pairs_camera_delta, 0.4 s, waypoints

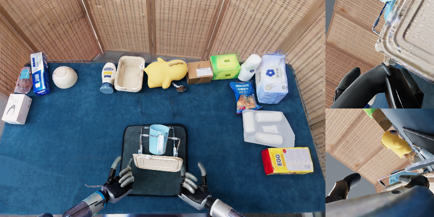R 104 217 729, -8 -96 28, -69 25 68, 68, tips 1 82 133, -4 140 146, -20 74 102, -28 69 77, -43 71 65. L -138 194 732, 13 -96 27, 45 30 84, 64, tips 4 82 132, 18 141 144, 28 80 100, 37 74 77, 49 74 66. Camera 864, 1 -38 -93

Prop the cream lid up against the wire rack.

R: position x=-2 y=-10 z=+5 rotation rx=+0.7 ry=-0.6 rz=-0.2 grip=-1 thumb thumb_x=+0 thumb_y=+0 thumb_z=+0 index index_x=+0 index_y=+0 index_z=+0 | L: position x=+3 y=-7 z=+7 rotation rx=-0.5 ry=+1.2 rz=-1.0 grip=+6 thumb thumb_x=+0 thumb_y=+1 thumb_z=+0 index index_x=+0 index_y=-1 index_z=+0
